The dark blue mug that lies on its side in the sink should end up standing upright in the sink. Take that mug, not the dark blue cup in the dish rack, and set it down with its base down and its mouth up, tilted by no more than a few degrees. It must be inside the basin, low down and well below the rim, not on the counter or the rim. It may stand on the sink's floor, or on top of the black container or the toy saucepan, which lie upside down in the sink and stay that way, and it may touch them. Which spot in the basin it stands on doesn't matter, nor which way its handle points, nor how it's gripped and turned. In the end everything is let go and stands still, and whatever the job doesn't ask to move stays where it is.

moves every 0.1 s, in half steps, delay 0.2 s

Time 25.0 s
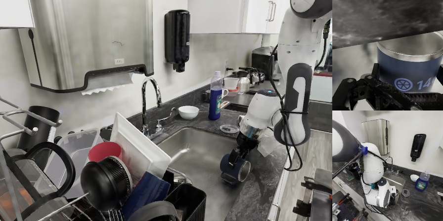C519 R572632442482596519427500432084e603476393

R511468483
R509472483
R507470485
R507470491
R506474498
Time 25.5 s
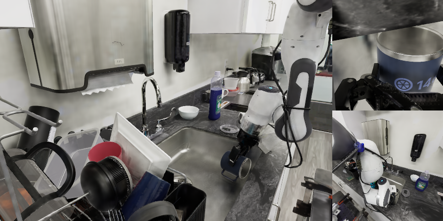C519 R573629442482597519427500432084e605472392

R504482502
R500492500
hold
R496506500
R496508500
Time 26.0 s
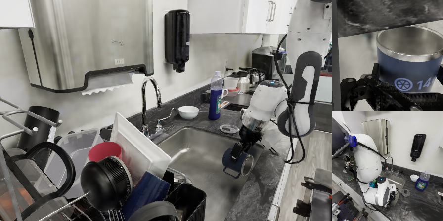C519 R574625441482597519427500431084e608468390

R498508502
R498508504
R498508504
R498508504
R498508504
R498506504
R498506504
R496504506
R496502506
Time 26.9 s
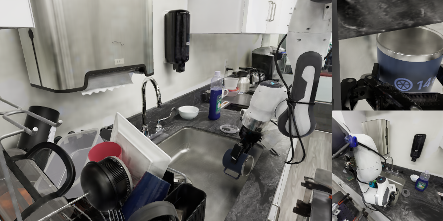C519 R574625440483597518427500431084e608469390

R496500504
hold
hold
hold
hold
